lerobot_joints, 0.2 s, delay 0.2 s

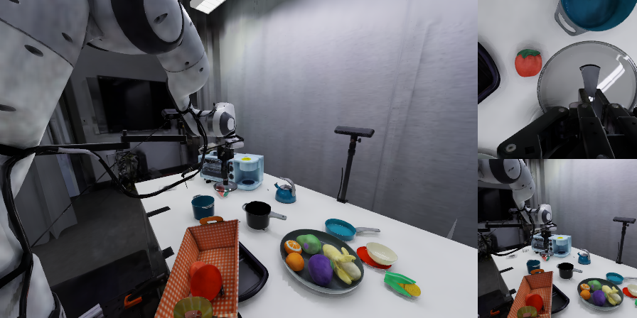R joints 7 28 24 -106 -14 131 77, 554 309 192, -3 1 -100, 64 77 -1, 12. Camera 166 -324 497, 57 78 -26, 80 -60 -3
{"j1.pos": 6.9, "j2.pos": 28.1, "j3.pos": 23.8, "j4.pos": -106.4, "j5.pos": -13.7, "j6.pos": 131.1, "j7.pos": 77.4, "grip.pos": 13}

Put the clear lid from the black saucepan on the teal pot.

{"j1.pos": 13.0, "j2.pos": 26.8, "j3.pos": 23.6, "j4.pos": -108.1, "j5.pos": -15.2, "j6.pos": 132.3, "j7.pos": 86.2, "grip.pos": 1}
